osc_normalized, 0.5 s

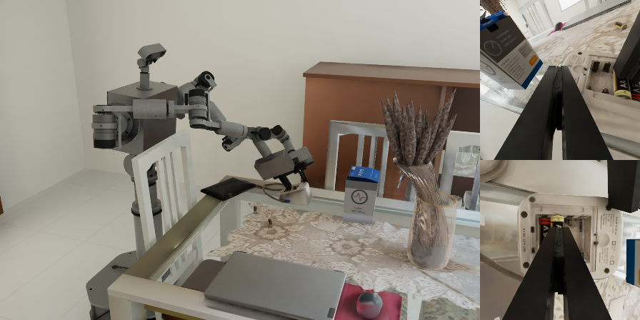R 563 84 63, 43 34 -84, 89 1 46, 0. L 618 133 87, 50 -82 -29, -83 -36 -43, 0. Camera 982 -1680 836, -32 88 -34, 94 34 0

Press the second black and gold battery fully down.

[0.017, -0.002, -0.011, -0.005, -0.005, -0.006, 1.00, 0.006, -0.001, 0.015, -0.035, -0.016, 0.007, 1.00]
